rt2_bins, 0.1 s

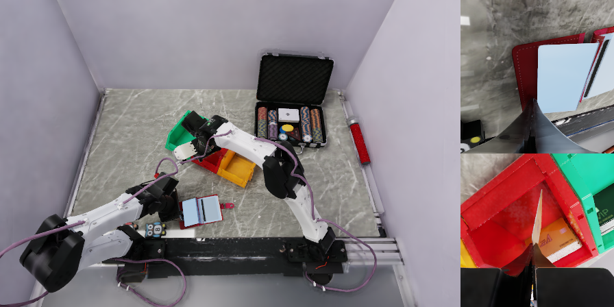R 363 59 87, 25 18 -95, 81 49 31, 1. L 121 163 18, 22 -30 -93, 19 -92 34, 0. Camera -178 11 960, 51 -3 -86, -1 -100 2

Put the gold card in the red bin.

0 128 128 128 128 128 128 255 128 128 128 128 128 128 255
